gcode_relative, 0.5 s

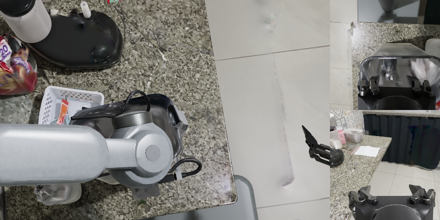R 310 -328 243, 81 22 -54, 27 -96 2, 89. L 296 60 311, 19 0 -98, -8 100 -2, 64. Camera 115 33 1337, 23 -3 -97, -14 -99 0

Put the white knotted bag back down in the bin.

T2 G91 G1 X-1.6 Y66.9 Z20.2 A-0.1 B7.6 C0.1 S65.2
